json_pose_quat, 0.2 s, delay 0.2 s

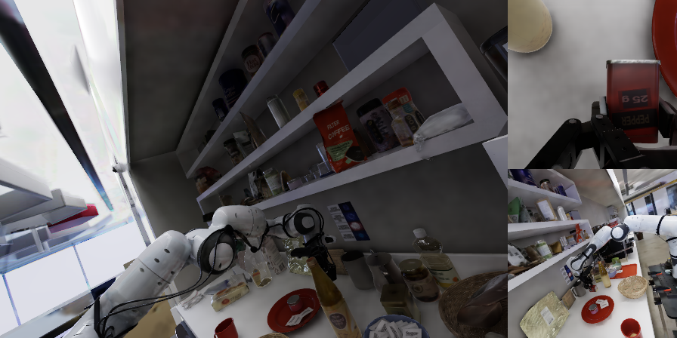R 699 20 80, -31 -3 -95, 3 100 -5, 46. Camera 141 -663 557, 58 81 10, 76 -49 -43
{"arm": {"position": [0.699, 0.020, 0.080], "rotation": [0.155, -0.021, -0.988, 0.020], "gripper": 0.046}}

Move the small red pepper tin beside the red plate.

{"arm": {"position": [0.697, 0.060, 0.084], "rotation": [0.168, -0.177, -0.970, -0.014], "gripper": 0.006}}
